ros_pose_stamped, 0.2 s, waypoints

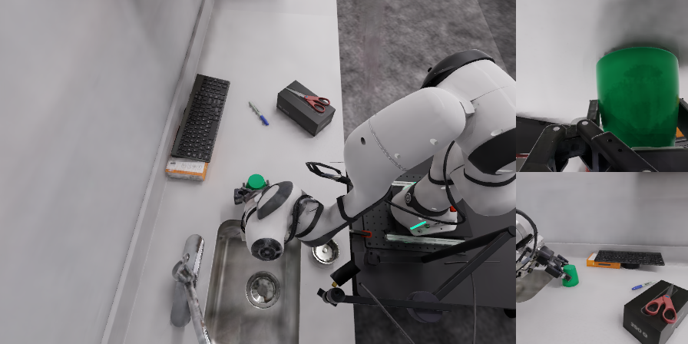R 557 -4 196, 12 -74 -66, 98 18 -2, 69. Camera 529 369 1030, 3 -45 -89, -100 -7 0
pose: {position: {x: 0.5569, y: -0.0040, z: 0.1956}, orientation: {x: 0.582, y: 0.702, z: -0.271, w: 0.308}}
gripper: {position: 0.0689}

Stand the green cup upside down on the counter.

pose: {position: {x: 0.5666, y: -0.0054, z: 0.1939}, orientation: {x: 0.581, y: 0.689, z: -0.281, w: 0.330}}
gripper: {position: 0.0289}
